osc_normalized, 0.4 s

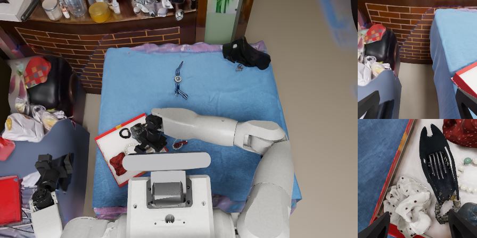R 422 97 81, -25 19 -95, 62 78 0, 67. L 382 482 160, 93 0 -37, 0 -100 0, 89. Camera -35 -30 1343, 43 0 -90, -5 -100 -2

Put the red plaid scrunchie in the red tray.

[0.313, -0.173, 0.069, 0.003, -0.023, -0.467, -0.78, 0.000, 0.000, 0.000, 0.000, 0.000, 0.000, -0.98]
